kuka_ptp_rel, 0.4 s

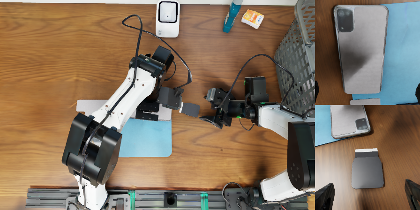R joints 1 99 37 -5 -50 -58, 301 -116 48, 25 77 -59, 95 -32 -2, 72. L joints -30 112 87 -67 1 69, 311 73 93, -4 2 -100, -99 16 4, 98. Camera 41 60 919, 31 -1 -95, -5 -100 0

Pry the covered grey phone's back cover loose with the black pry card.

R: PTP_REL {A1 -0.51, A2 -0.04, A3 -0.44, A4 0.72, A5 -0.47, A6 -0.12}
R: GRIP(71.8)
L: PTP_REL {A1 -0.33, A2 -0.02, A3 -0.09, A4 0.25, A5 -0.05, A6 -0.37}
L: GRIP(97.6)
